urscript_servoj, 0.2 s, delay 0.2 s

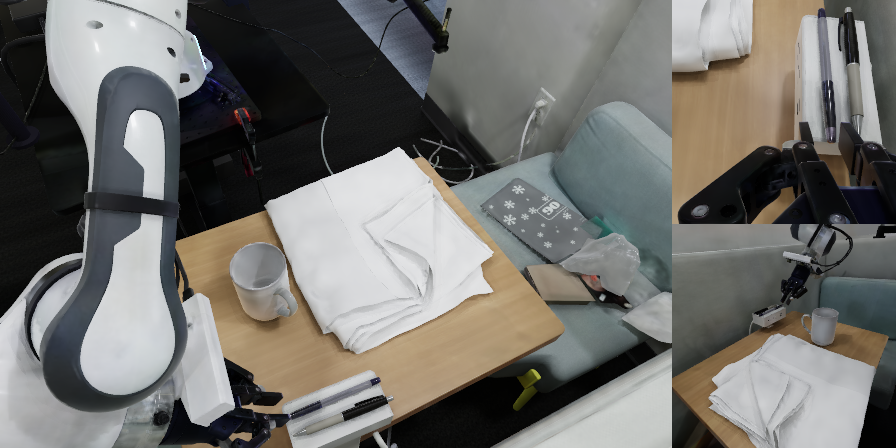R joints 2 64 -34 -76 80 104 34, 699 -107 107, 19 66 -72, 98 -15 12, 26. Camera 882 -125 717, -52 32 -79, 52 85 0
servoj([0.0268, 1.1133, -0.5918, -1.3179, 1.3960, 1.8167, 0.5884])
rq_move(179)

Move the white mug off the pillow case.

servoj([0.4409, 0.8296, -0.7899, -1.7963, 1.2387, 2.1412, 0.7061])
rq_move(117)
